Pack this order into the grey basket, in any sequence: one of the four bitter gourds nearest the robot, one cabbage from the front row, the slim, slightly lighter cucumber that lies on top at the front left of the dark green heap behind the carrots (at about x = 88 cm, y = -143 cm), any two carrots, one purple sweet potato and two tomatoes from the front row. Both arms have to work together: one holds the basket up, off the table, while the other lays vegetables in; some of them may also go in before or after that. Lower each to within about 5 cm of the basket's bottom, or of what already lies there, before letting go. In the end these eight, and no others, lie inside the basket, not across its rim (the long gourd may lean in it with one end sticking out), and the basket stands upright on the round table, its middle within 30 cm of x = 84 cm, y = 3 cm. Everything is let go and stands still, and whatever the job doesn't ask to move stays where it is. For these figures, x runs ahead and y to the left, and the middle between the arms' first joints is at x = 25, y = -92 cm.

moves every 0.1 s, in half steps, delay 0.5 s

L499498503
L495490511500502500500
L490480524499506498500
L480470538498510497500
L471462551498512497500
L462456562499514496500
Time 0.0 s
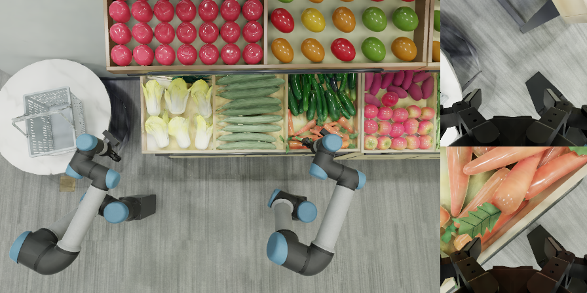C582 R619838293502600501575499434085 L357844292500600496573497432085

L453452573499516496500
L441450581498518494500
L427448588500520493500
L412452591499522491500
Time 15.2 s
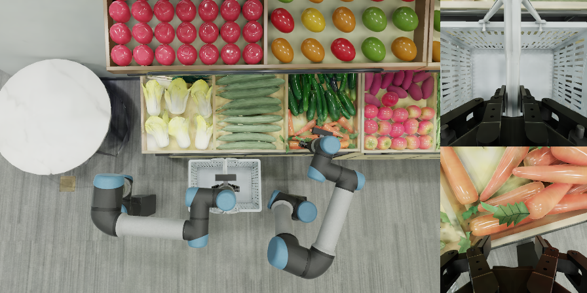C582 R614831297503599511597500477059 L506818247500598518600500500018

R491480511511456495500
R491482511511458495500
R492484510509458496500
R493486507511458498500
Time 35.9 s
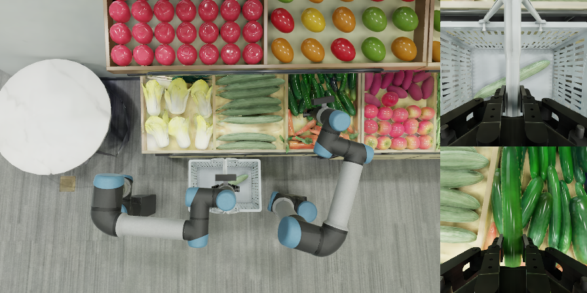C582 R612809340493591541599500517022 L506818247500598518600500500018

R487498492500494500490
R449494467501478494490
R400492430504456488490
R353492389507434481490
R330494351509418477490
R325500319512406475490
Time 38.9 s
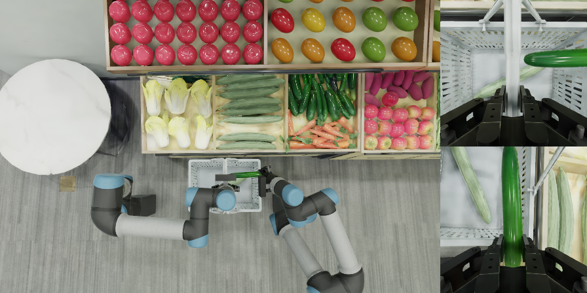C582 R546828264470591529498469595022 L506818247500598518600500500018

R475594463492510496490
R491542482496504498490
R497510495
R501500497
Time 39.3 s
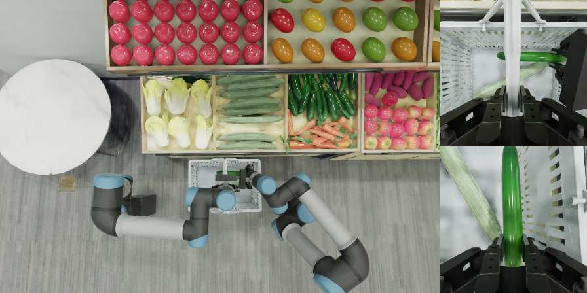C582 R531862261477596518507483598022 L506818247500598518600500500018

R500500500
hold
hold
hold
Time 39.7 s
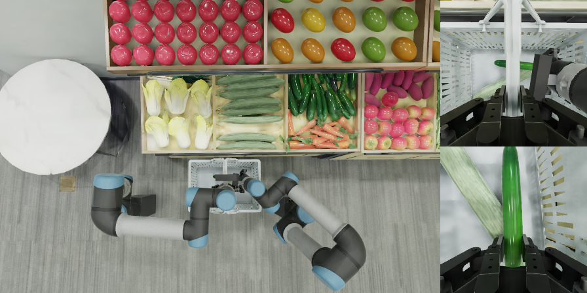C582 R527874256480597515511487599022 L506818247500598518600500500018

hold
R500500500500500500521
R500498500500500500521
R500498500500500500521
R500498500500500500513
R506482506503498501500
R509464511504494502500
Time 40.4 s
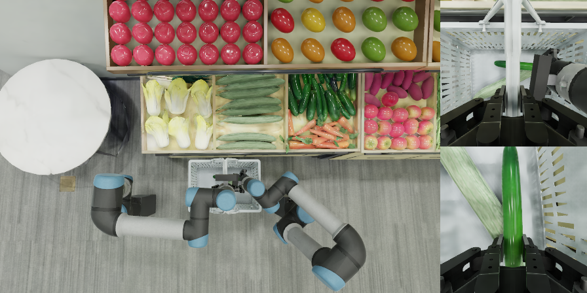C582 R527874256480597515511487599022 L506818247500598518600500500018

R519434518507490503500
R524418522508486504500
R533398521509482503500
R536392517512482504500
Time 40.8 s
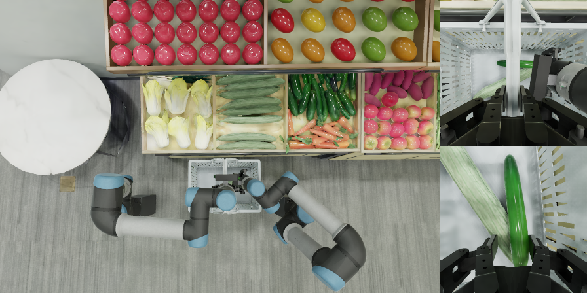C582 R528874256480597515510487599042 L506818247500598518600500500018

R542388508514482503500
R545390503514482503500
R544400494511482502500
R542410491511484502500
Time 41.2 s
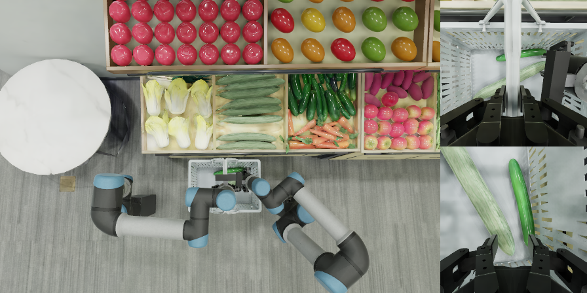C582 R532860259477596518502482598042 L506818247500598518600500500018

R531434489510488501500
R524452493508492502500
R509476496
R504488499
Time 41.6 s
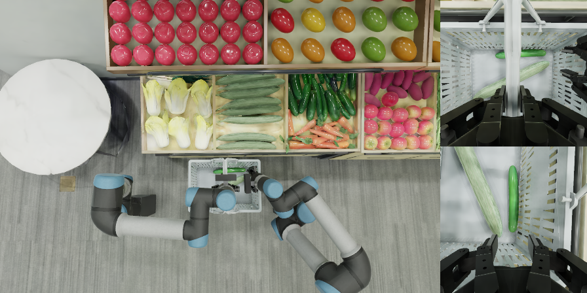C582 R540841260473594522491475596042 L506818247500598518600500500018

hold
hold
hold
R502496506
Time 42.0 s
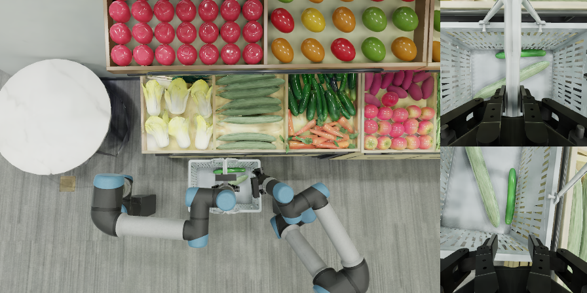C582 R545831258471592525486470594042 L506818247500598518600500500018

R511496524499504498500
R525494551497508495500
R541494579496514493500
R558492601494516492500
R579492618492520491500
R601490629490524492500
R626490634488526493500
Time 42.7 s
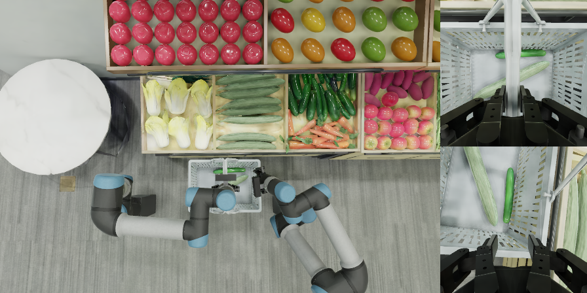C582 R547831262473593525488471595042 L506818247500598518600500500018

R649492631487528495500
R670492624485528496500
R688494612485530496500
R704496596484530498500
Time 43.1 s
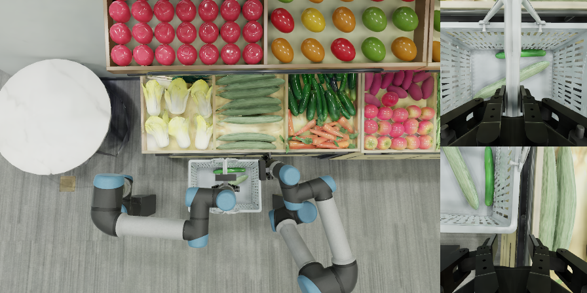C582 R560829282481595524498476597042 L506818247500598518600500500018

R714500575486528500500
R719500553486528504500
R713502530487526506500
R703502511490526507500
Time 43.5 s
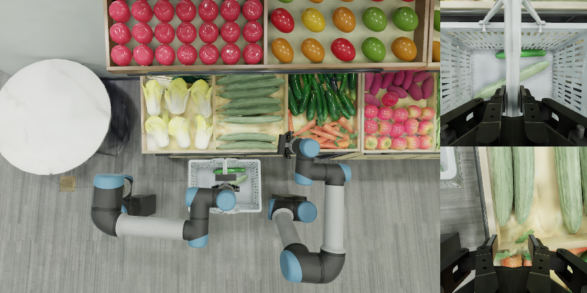C582 R590827305488598518515484598042 L506818247500598518600500500018

R684504494493522507500
R660504484494520506500
R632504478494514506500
R598504480496512505500
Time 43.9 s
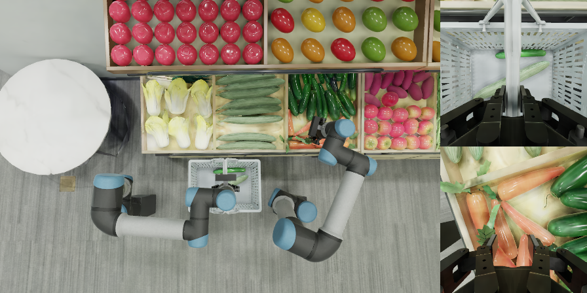C582 R629827316489599511532493594042 L506818247500598518600500500018

R560504486498506504500
R527502494
R507502500
hold
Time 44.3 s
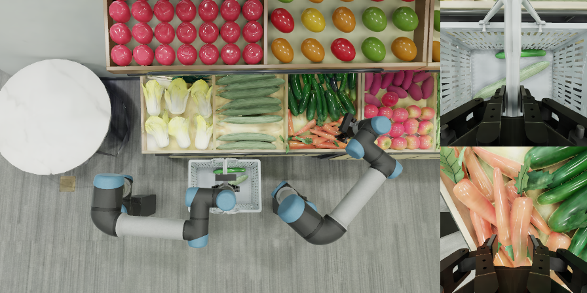C582 R659828314486599509545498590042 L506818247500598518600500500018

hold
hold
hold
R498512501
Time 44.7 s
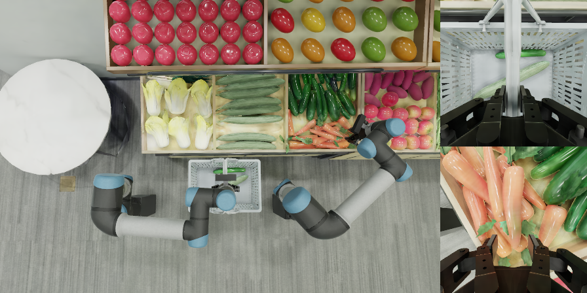C582 R667828313485599508547500588042 L506818247500598518600500500018

R498524504500498500500
R494532506500496500500
R494526506
R493526504500496500500
R495530503
R495536503
R495536503498496501500
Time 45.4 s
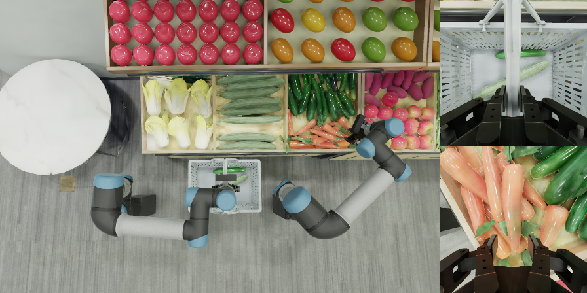C582 R667831313485599508546500589042 L506818247500598518600500500018

R494530502
R494530502
R494532502
R494532502
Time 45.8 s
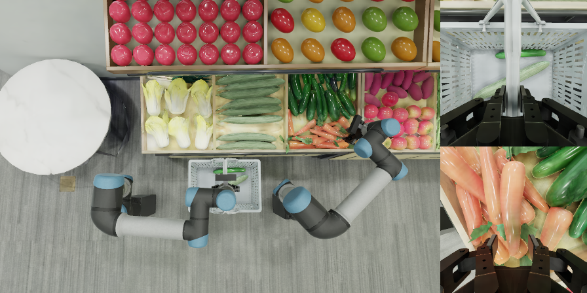C582 R666836314485599508545500589042 L506818247500598518600500500018

R496520501
R497510499
R497504499500500500460
R497502499500500500460
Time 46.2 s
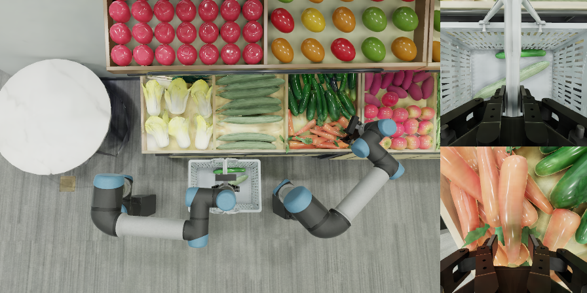C582 R666841314484598507543500590042 L506818247500598518600500500018

R500502500500500500460
R500500500500500500475
R500500500500500500478
R500500500500500500478
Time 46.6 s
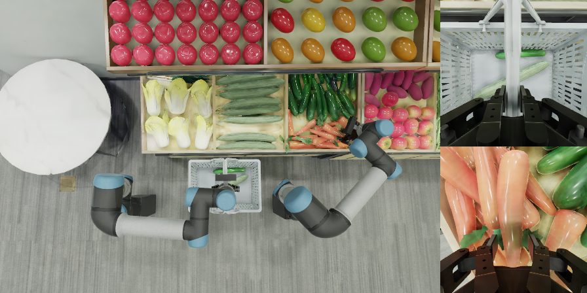C582 R665844314484598507543500590040 L506818247500598518600500500018

R500500500500500500478
hold
hold
hold
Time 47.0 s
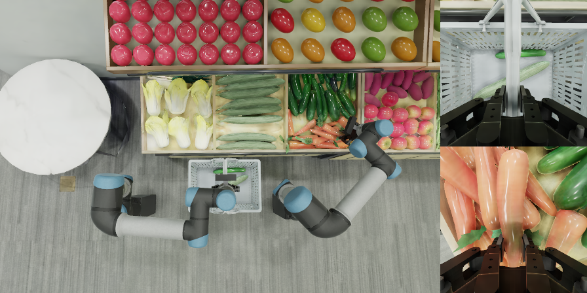C582 R665844314484598507543500590022 L506818247500598518600500500018

hold
R500480500
R499462498
R493430493
R488412489
R482402481
R479408476502498499490
R480428477
R486446483
R494472492
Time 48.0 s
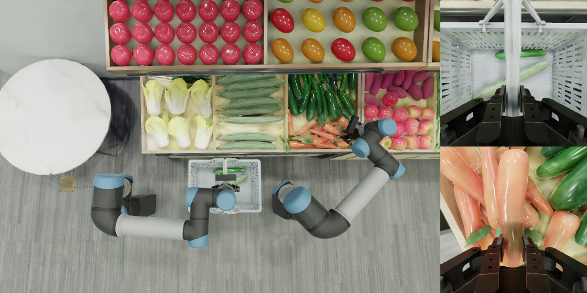C582 R664834313484598507543501590022 L506818247500598518600500500018

R498486497
R503496501
R503496501
R503496501
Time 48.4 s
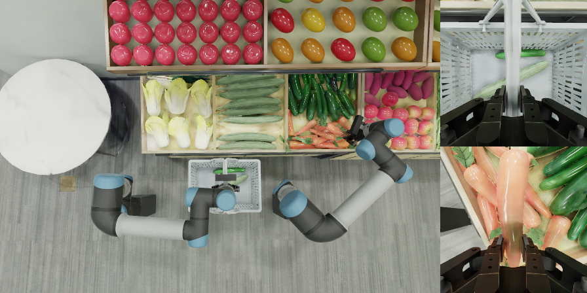C582 R661821310484598507542500591022 L506818247500598518600500500018

hold
hold
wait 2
R489500502500498500490
R462502508501492502490
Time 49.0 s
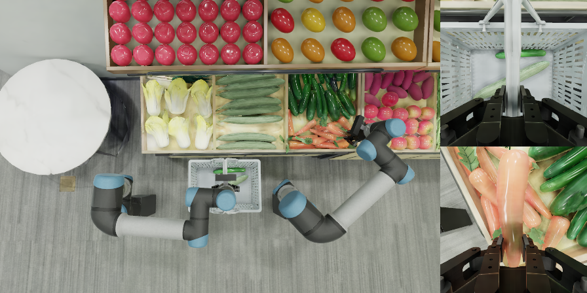C582 R660819309484598507542500591022 L506818247500598518600500500018

R419506516501484504490
R374510520502476506490
R334512515502468506490
R302514503503462508490
R278516485501456509490
R264518461499452510490
R261520434499450510490
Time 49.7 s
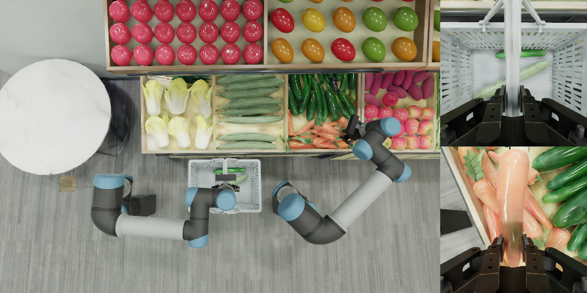C582 R649819312482598507535500594022 L506818247500598518600500500018

R263522406498448511490
R277524380496448512490
R297522359495450511490
R321522345494452509490
